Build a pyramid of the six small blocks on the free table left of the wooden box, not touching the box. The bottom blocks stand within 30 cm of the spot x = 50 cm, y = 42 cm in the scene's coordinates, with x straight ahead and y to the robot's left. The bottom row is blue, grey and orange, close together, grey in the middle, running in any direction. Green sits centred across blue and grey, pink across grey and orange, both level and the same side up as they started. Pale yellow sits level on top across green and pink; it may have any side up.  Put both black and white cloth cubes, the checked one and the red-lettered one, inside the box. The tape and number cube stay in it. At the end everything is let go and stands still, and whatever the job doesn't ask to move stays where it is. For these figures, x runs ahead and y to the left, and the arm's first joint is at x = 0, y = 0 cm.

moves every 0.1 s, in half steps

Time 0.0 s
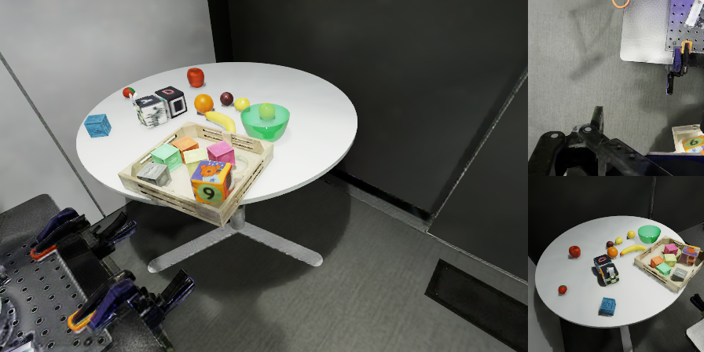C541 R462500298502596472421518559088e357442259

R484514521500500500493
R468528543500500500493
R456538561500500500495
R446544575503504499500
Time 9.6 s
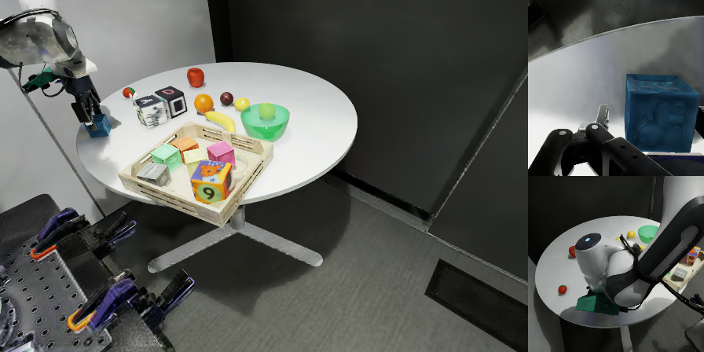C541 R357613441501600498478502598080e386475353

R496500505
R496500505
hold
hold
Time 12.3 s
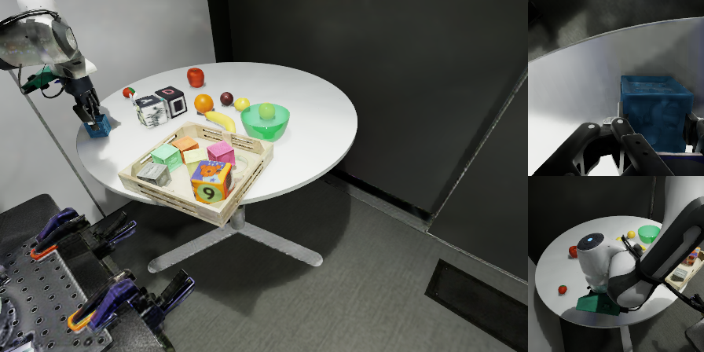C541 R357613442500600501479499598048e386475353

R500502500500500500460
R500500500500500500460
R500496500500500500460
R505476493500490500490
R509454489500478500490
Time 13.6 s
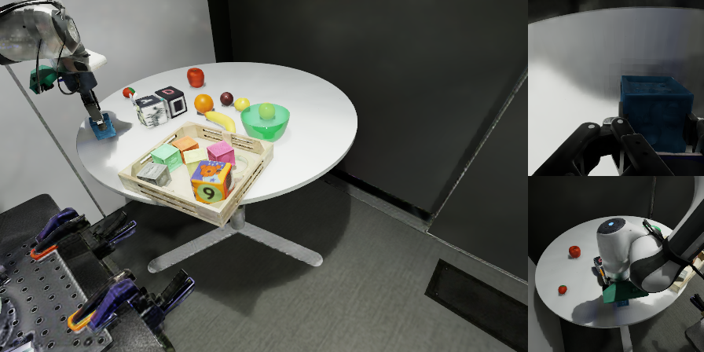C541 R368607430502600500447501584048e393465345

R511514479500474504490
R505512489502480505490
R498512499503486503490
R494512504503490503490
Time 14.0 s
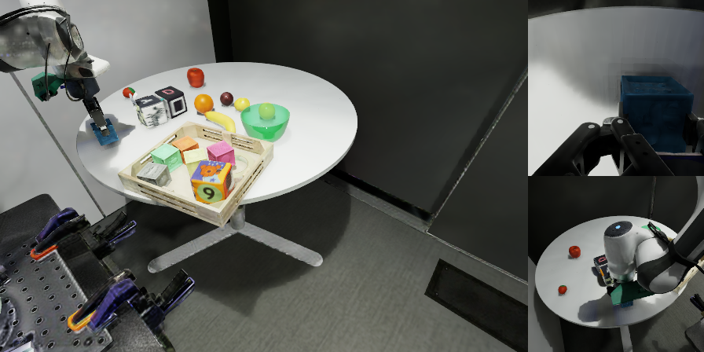C541 R370609428501600500441501581048e395465345

R493516506503492503490
R494520508500494504490
R495522511500494504490
R497518512501494503490
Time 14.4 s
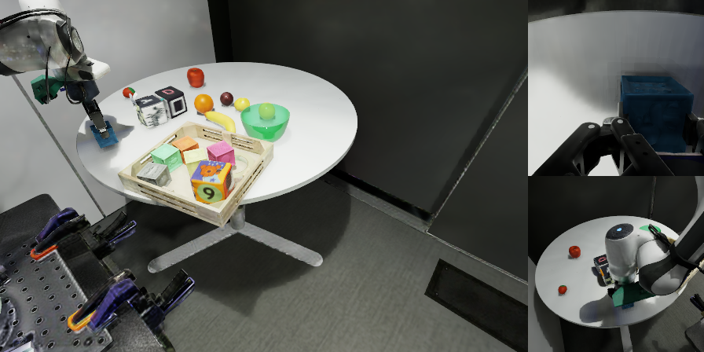C541 R370611426501600499440501580048e395465345

R497514516503494503490
R497510516503494503490
R497508516503494503490
R497506516501494503490
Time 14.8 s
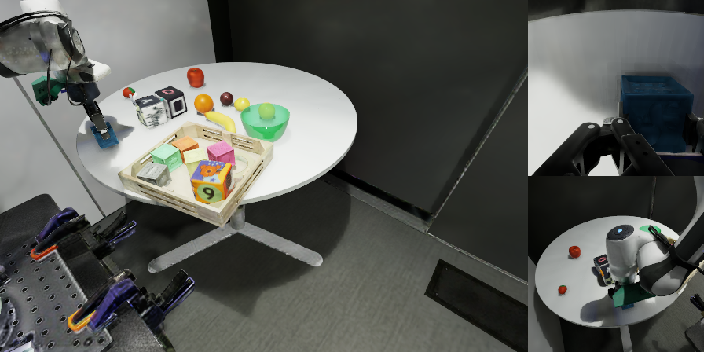C541 R370612427501600500440501580048e395466345

R497506516501494503490
R498506514
R498506514
R498504510
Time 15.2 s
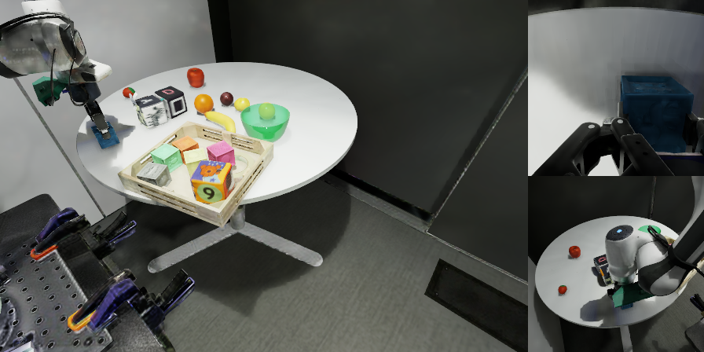C541 R369612428500600500438500579048e395467346

R499502508
hold
hold
hold
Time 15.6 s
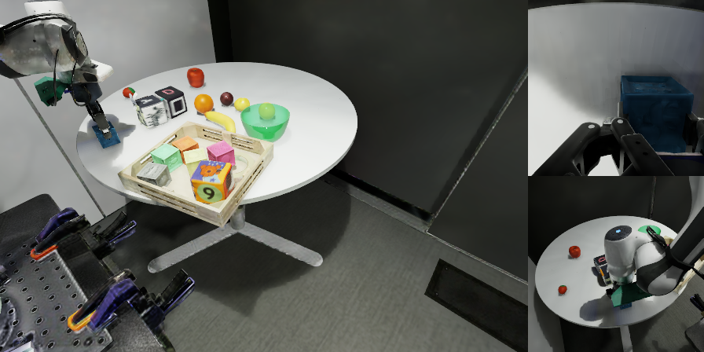C541 R369613429500600501438499578048e395467347

R500498496
R500498496
R500498496
R500498496
R500498496
R500498496
R498498495
R498498495
R498498495
R500498496
R500498496
R500500496
R500500496500502500531
R500500496500502500531
R500496496500502500531
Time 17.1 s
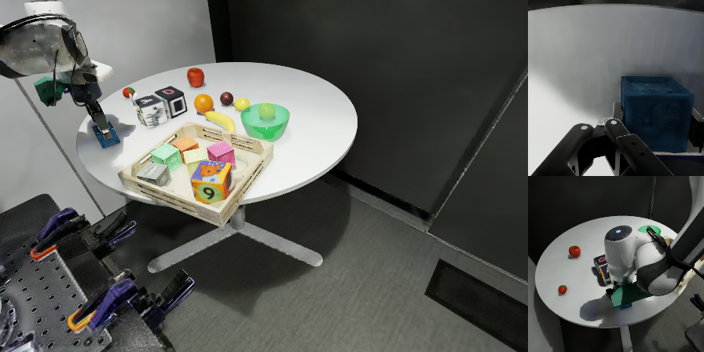C541 R369613429500600500438500578062e396467346

R501490498500502500522
R501466498500502500512
R501440498
R502416496
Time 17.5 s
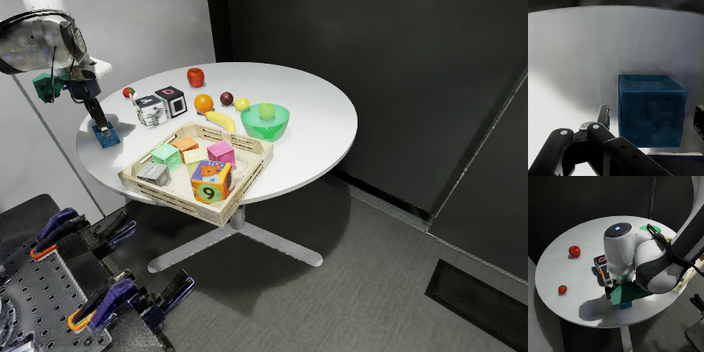C541 R369609429499600500439499579079e396466345

R502400494
R511396485499496497500
R519398478499494497500
R534410462501488498500
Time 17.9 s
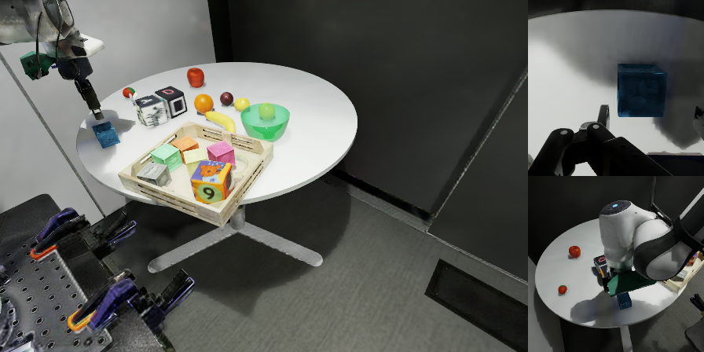C541 R370595429499600500438499578079e395458338

R548424451501484498500
R562440438500480500500
R567452431498478499500
R571462428501478498500
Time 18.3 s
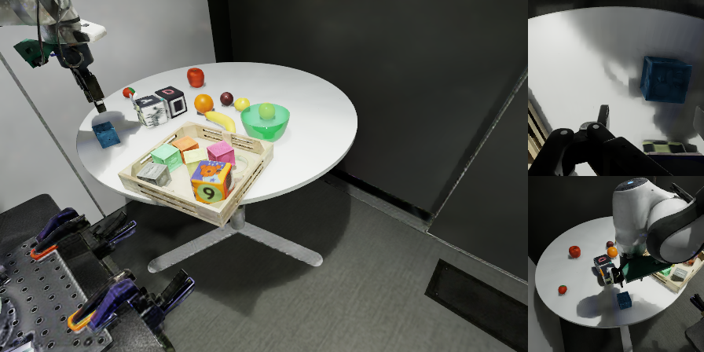C541 R378587422499600500431499572079e396450329

R571468428501478498500
R568474429503478499500
R568476434504478500500
R567480437506478501500
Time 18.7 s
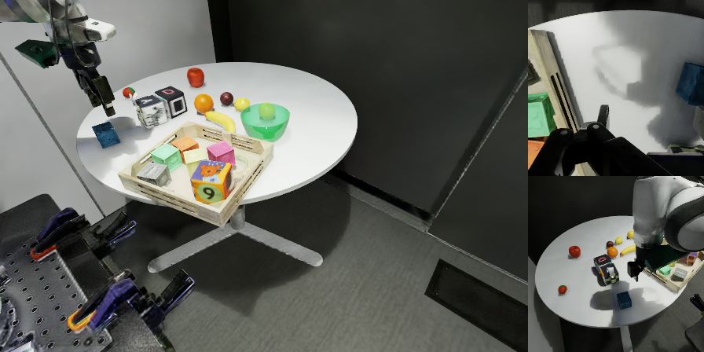C541 R389585411499600497423501564079e396445320

R568484440507478499500
R569488443507476499500
R568490444507476499500
R567492446509476500500
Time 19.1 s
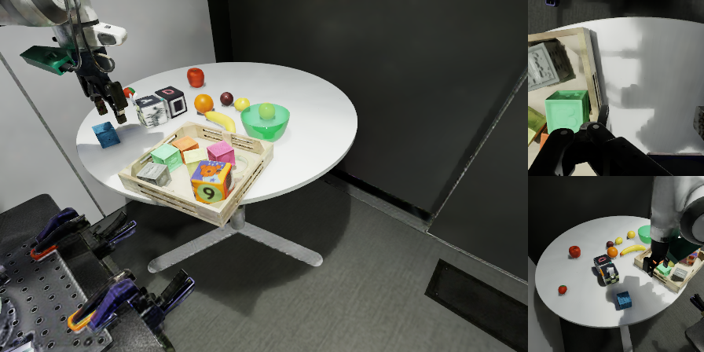C541 R399585400499600496416501555079e394442314

R568494449510478498500
R568498449510478498500
R570500450510478498500
R570504450508478497500
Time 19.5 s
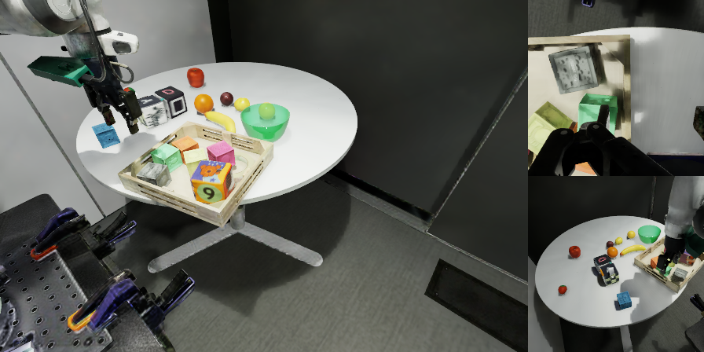C541 R408587391498600497411500546079e394440309

R574508451508478497500
R554504471508484497500
R549506478510484498500
R544506484510484498500
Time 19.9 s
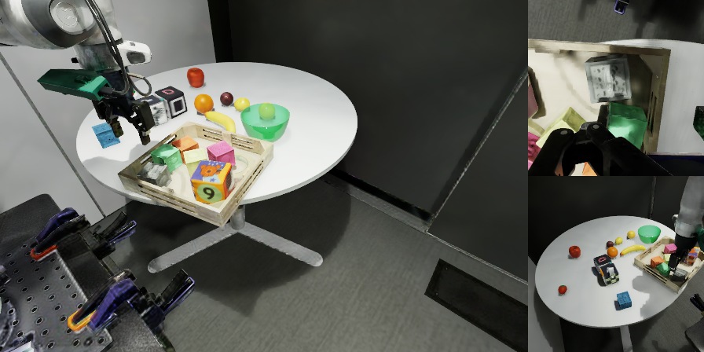C541 R416590383498600497407500538079e394440307

R544508484510486498500
R536504492508490497500
R531508498508492497500
R527510503508492497500
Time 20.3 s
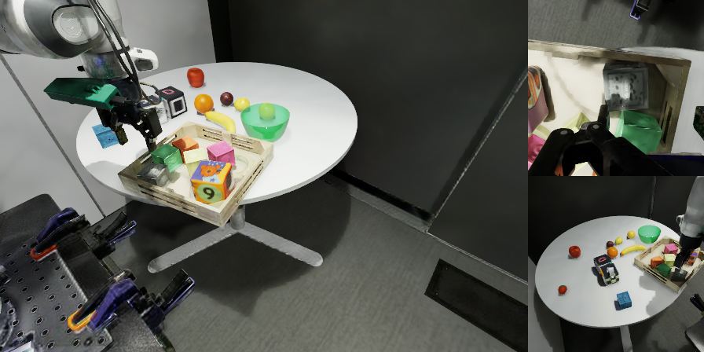C541 R420592379498600497406499534079e396440307

R525512507508492497500
R525514507508492497500
R525516509508494497500
R524518510508494497500
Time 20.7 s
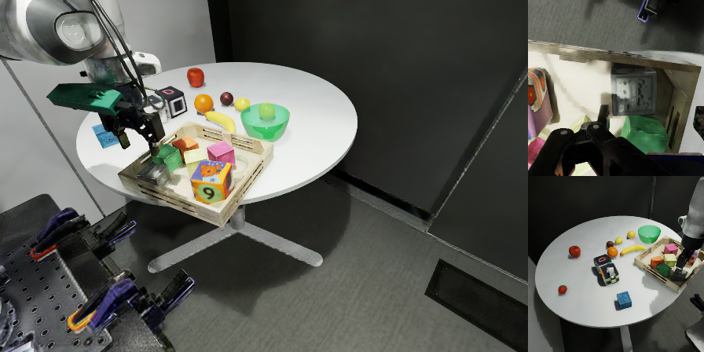C541 R422593377498600497405499532079e397440307

R524518510507494499500
R521518511507494499500
R518512514507494499500
R517508516506496496500
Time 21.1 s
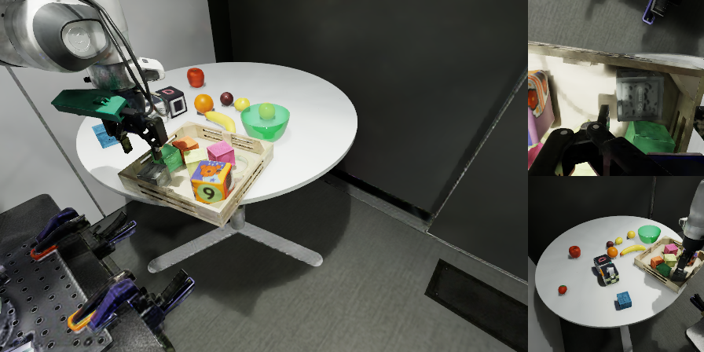C541 R423595376498600497405499531079e399441308

R515504520506496496500
R515502520506496496500
R513502521508498497500
R513502521508498497500
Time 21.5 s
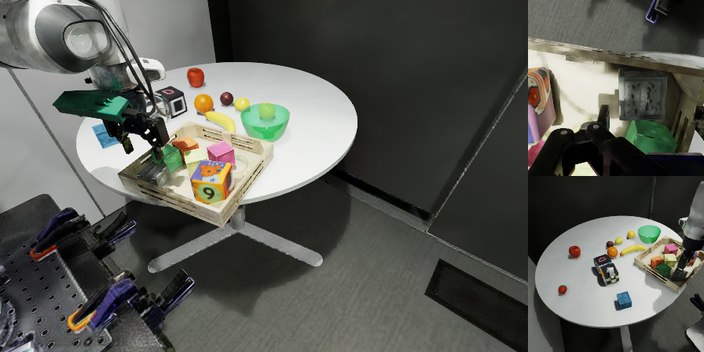C541 R424595377499600498404500529079e399441308

R510502517
R505502513
R500500511
R499498508
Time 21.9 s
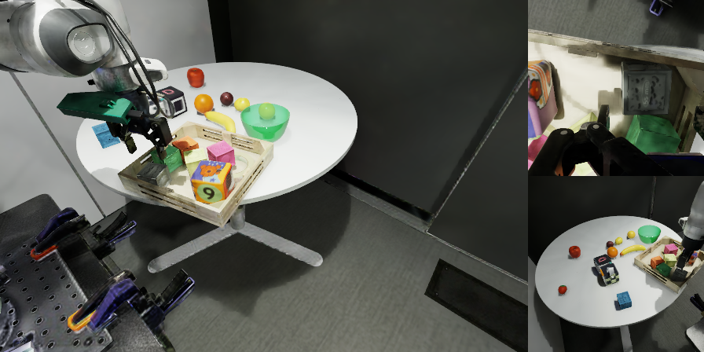C541 R425596378500600501404500529079e400441308

R499498508
R500498504
hold
hold
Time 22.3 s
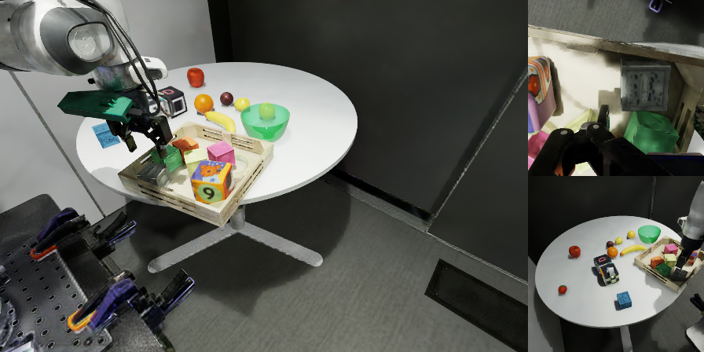C541 R425596379500600501404500528079e400441309

hold
hold
R499524502497502501492
R501546503497500501492
R502548505499500502495
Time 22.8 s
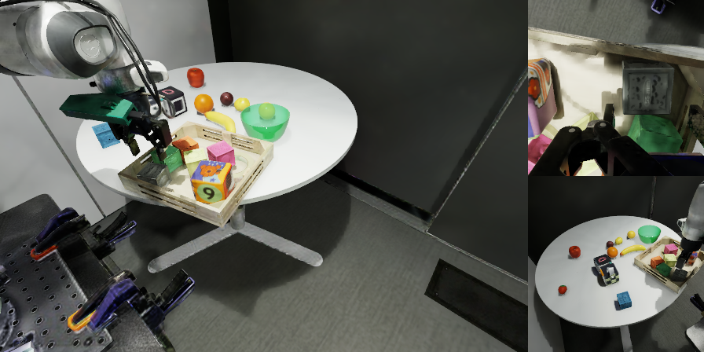C541 R425598378501600500404501529071e402442310

R500554509
R502550512
R502544512
R500538511
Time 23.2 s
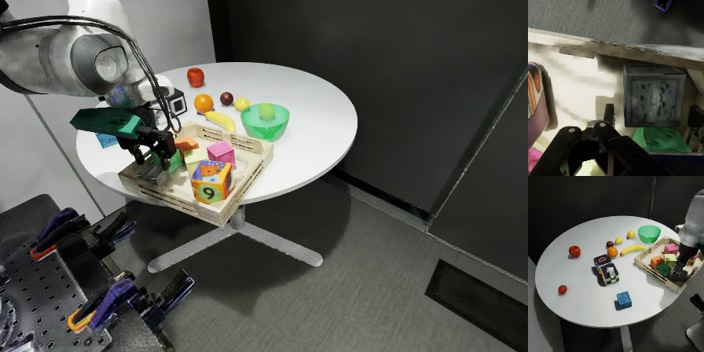C541 R425605379499600499404500529071e408446315

R500528511
R499522506
R498518504
R497518501
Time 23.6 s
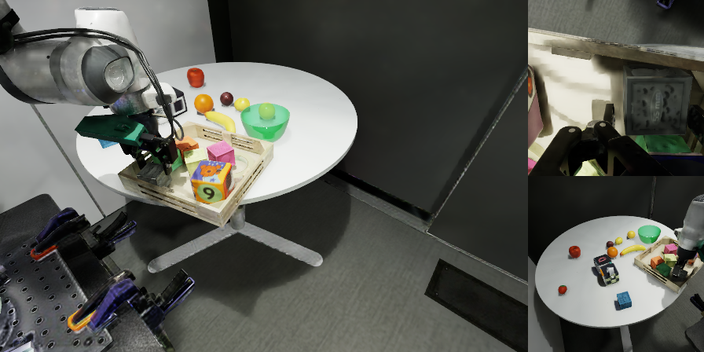C541 R425609379499600499404499529071e410449318

R498518499
R496518498
R497512501
R498506504
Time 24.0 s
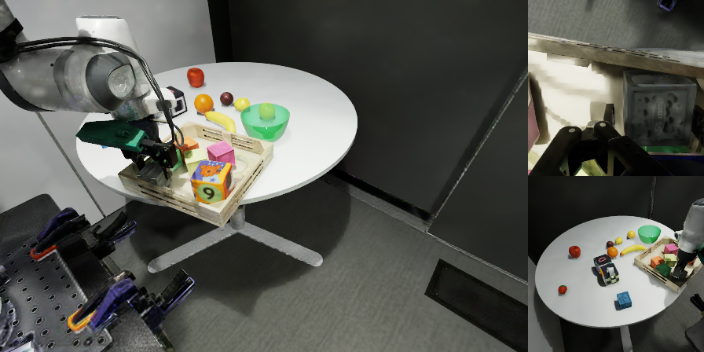C541 R425612378499600499404499529071e411450320

R499502506
R500500504
R500498504
hold
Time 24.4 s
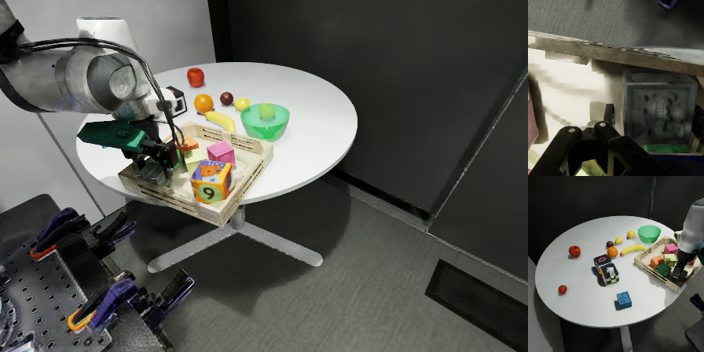C541 R425612379499600500404499529071e411450320

hold
hold
hold
hold
R499500497500500500460
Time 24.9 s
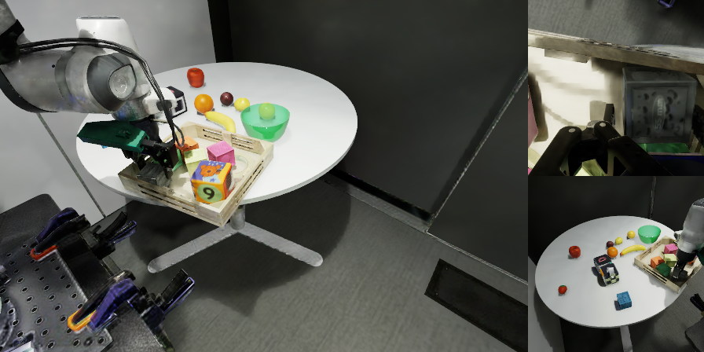C541 R425612379499600500404499529069e411450320

R499500497500500500460
R499500497500500500460
R499500497500500500460
R499500497500500500460
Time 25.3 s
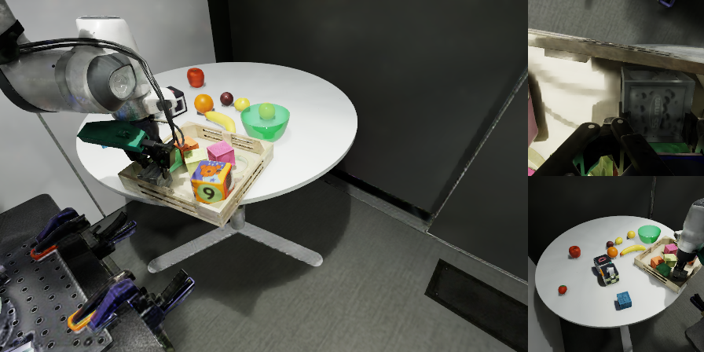C541 R425612379499600500404499529048e411450320

R499500497500500500460
R499498497500500500460
R499494497
R499468497
R499442497
R497414497
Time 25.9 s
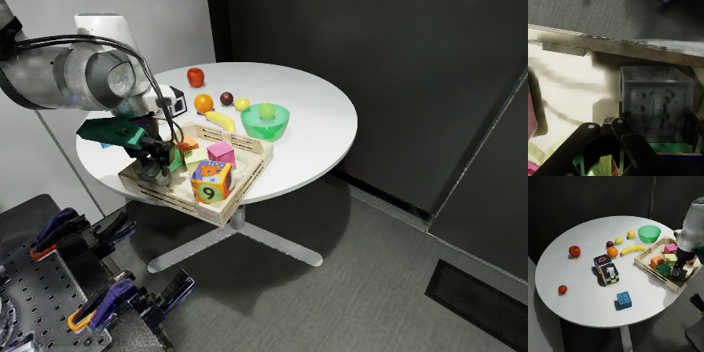C541 R425609381499600502405499530048e410449318

R499392487
R501382477496496498490
R502378470494494498490
R498380471494492498490
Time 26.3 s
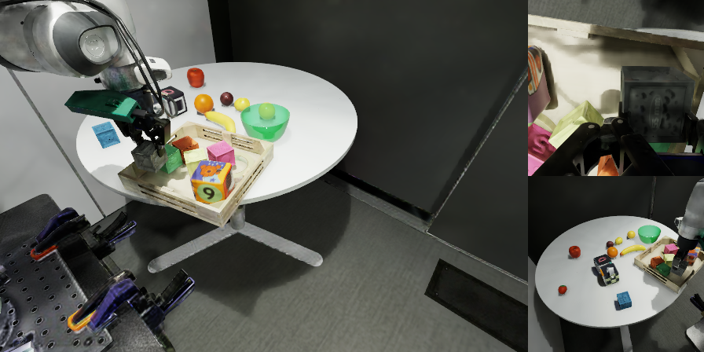C541 R425595383499600503405498531048e401442310

R492384473494492498490
R472406490494480498490
R452426505494468498490
R435460520496460500490
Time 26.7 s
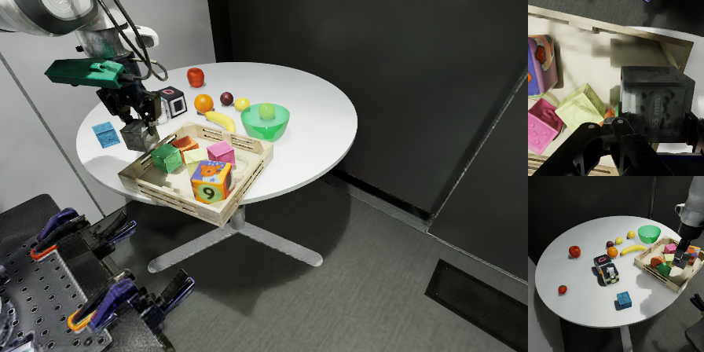C541 R422582384501600502403501523048e389438303

R422486534497456503490
R418506543496454505490
R419518550496454505490
R424530554496452505490
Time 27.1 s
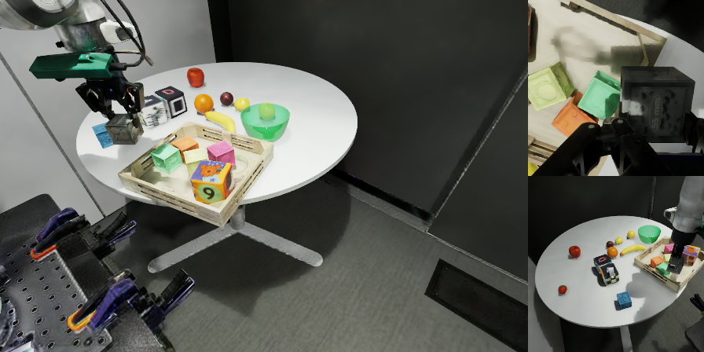C541 R410582390502600502400502502048e388438305

R426540559496452505490
R429546563497454507490
R427550567497456507490
R429554567499458506490
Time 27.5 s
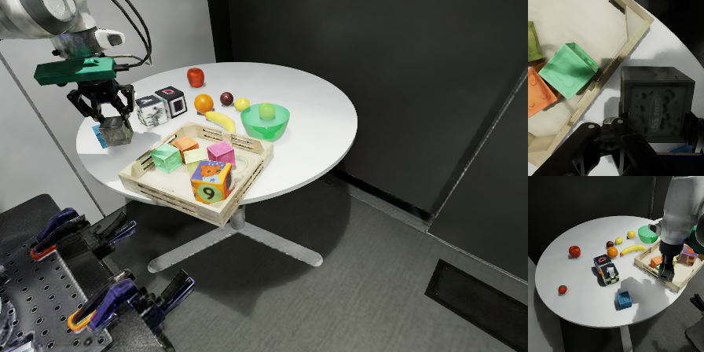C541 R400588397502600500402502478048e394441312

R431556568499458506490
R434558567500458504490
R436558566498460504490
R437560564498460504490
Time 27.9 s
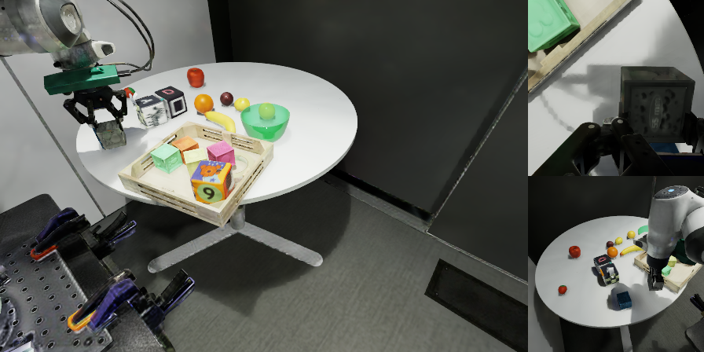C541 R390596405501600500409501458048e400448322

R439562565498460504490
R459546550498472504490
R467546545499476502490
R476544540499478502490
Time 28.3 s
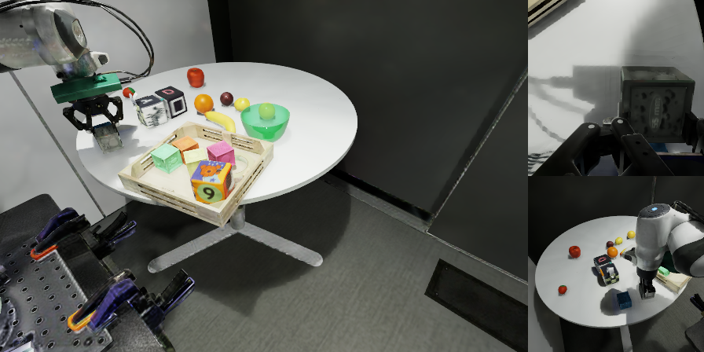C541 R382604410500600500416500446048e403454331

R477542538500478500490
R482530531499482502490
R484524532499488502490
R488518532501492503490
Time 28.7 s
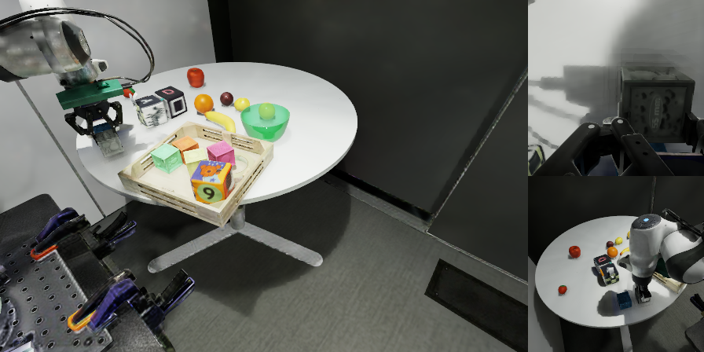C541 R379609413500600499420499441048e403459337

R491516531500492500490
R492514527500494500490
R493512525
R493512525
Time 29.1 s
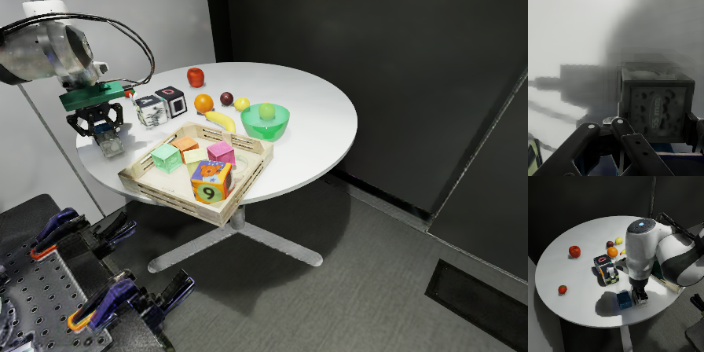C541 R377611416499600500421499439048e403462339

R494510524
R495510522
R496506518
R501502513
